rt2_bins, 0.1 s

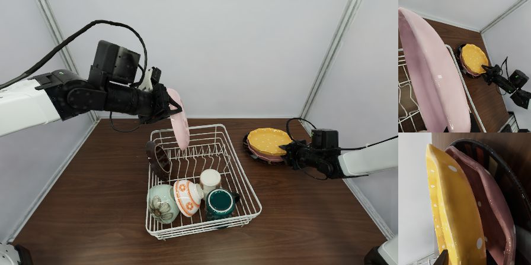R 427 -332 64, 80 28 -54, -51 -19 -84, 32. L 334 66 318, 55 -66 -51, -27 -72 64, 9. Camera -87 5 582, 77 0 -63, 0 -100 0

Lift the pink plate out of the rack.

0 128 128 127 126 136 128 166 126 126 128 139 122 122 255
